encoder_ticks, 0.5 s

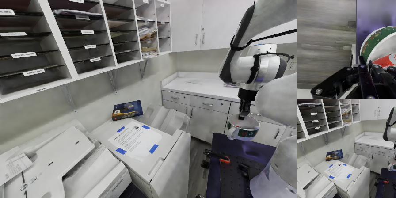R joints -106 -20 36 -170 25 151 -91, 74 -307 99, -1 1 -100, 5 100 1, 6. Camera 225 320 510, 48 -75 -45, -87 -48 -13
845,1815,2463,117,2332,3764,1009,6

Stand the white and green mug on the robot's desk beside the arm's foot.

761,1900,2438,100,2306,3868,953,0
